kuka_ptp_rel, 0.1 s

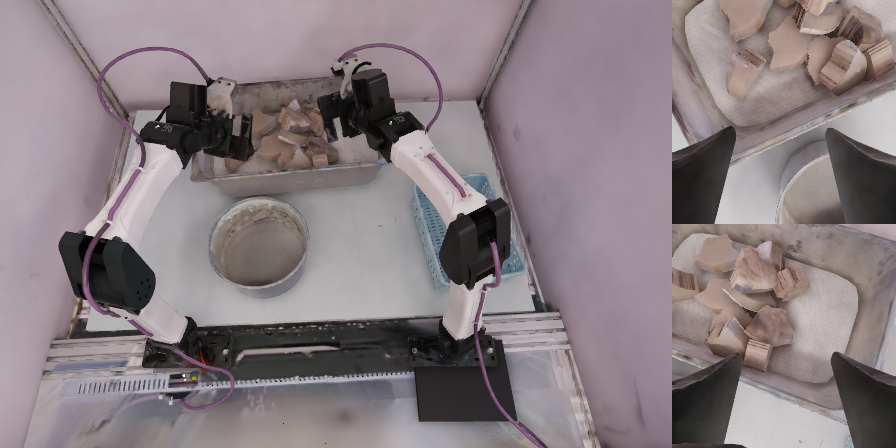R joints 28 108 102 -25 0 1, 482 -53 264, 77 39 -50, 45 -89 0, 83. L joints -12 95 89 -39 7 3, 428 201 238, 68 -26 -68, -31 -95 5, 84. Camera -158 -29 966, 46 -1 -89, -1 -100 1

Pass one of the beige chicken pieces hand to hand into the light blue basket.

R: PTP_REL {A1 -0.19, A2 0.26, A3 0.34, A4 0.01, A5 0.07, A6 -0.03}
R: GRIP(84.0)
L: PTP_REL {A1 -0.03, A2 0.22, A3 0.04, A4 0.74, A5 0.08, A6 0.03}
L: GRIP(84.0)
